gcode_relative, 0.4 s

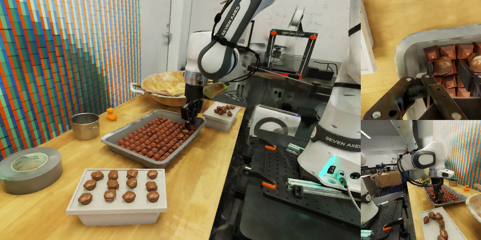R 466 -23 46, 0 0 -100, 13 99 0, 36. Camera 213 680 414, 35 -83 -43, -90 -43 9

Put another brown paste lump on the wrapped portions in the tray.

G91 G1 X-2.1 Y-3.2 Z31.7 A0.0 B0.1 C1.0 S35.9
